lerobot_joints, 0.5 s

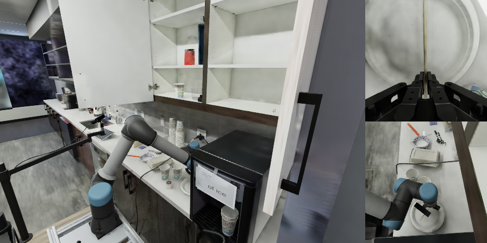R joints -202 -57 96 -132 -84 109, 657 -92 74, 7 9 -99, -76 65 0, 5. Camera -248 -848 890, 69 66 -29, 69 -72 0
{"j1.pos": -201.9, "j2.pos": -56.7, "j3.pos": 96.3, "j4.pos": -131.5, "j5.pos": -83.9, "j6.pos": 109.0, "grip.pos": 6}

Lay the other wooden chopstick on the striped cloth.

{"j1.pos": -193.0, "j2.pos": -58.7, "j3.pos": 88.7, "j4.pos": -122.4, "j5.pos": -85.0, "j6.pos": 120.1, "grip.pos": 0}
